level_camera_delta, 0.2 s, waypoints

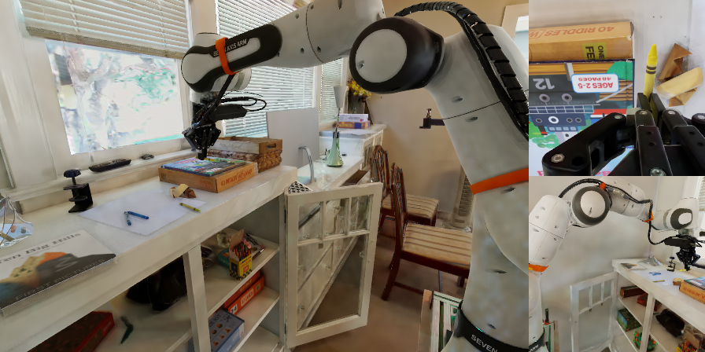R -203 168 808, -18 97 17, -59 3 -81, 7. Camera 294, -1 29 96, 100 2 0

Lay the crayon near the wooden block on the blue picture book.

R509497531497496502494
